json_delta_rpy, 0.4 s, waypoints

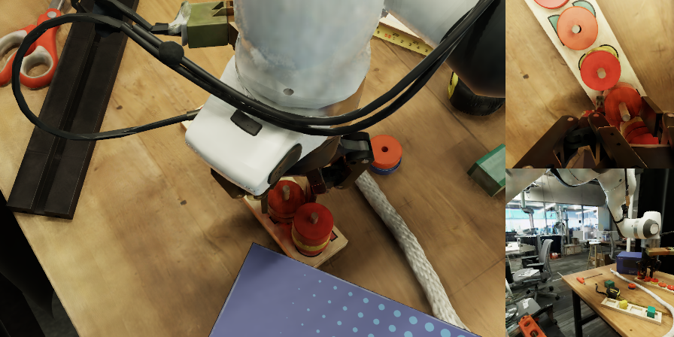R 719 -18 36, 0 0 -100, -81 58 0, 36. Camera 911 149 571, -31 -35 -88, -75 66 0

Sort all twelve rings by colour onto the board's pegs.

{"arm": {"position": {"x": -0.8, "y": -0.5, "z": 1.0}, "grip": 0.00}}
